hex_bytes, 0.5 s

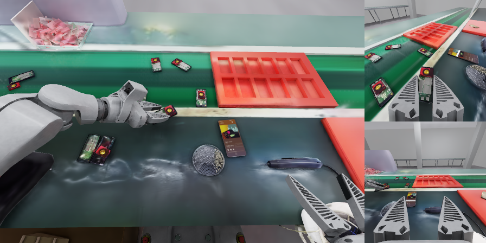R 330 379 63, -2 38 92, 100 1 2, 119. L -69 503 335, 57 70 43, 60 0 -80, 48. Camera 569, 2 86 50, 100 -2 0

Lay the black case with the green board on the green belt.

8008008008008008000239EC367B94B8B7FF47BAE3
